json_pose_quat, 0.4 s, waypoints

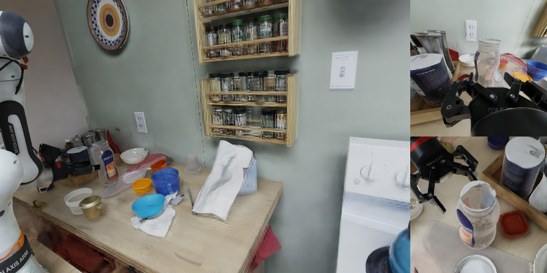R 424 254 112, 96 -16 -24, -16 -99 4, 87. Camera -97 -643 516, 80 50 -34, 50 -86 -10
{"arm": {"position": [0.424, 0.254, 0.112], "rotation": [0.066, 0.785, -0.050, 0.614], "gripper": 0.087}}

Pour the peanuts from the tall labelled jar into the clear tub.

{"arm": {"position": [0.464, 0.249, 0.090], "rotation": [0.065, 0.791, -0.058, 0.606]}}
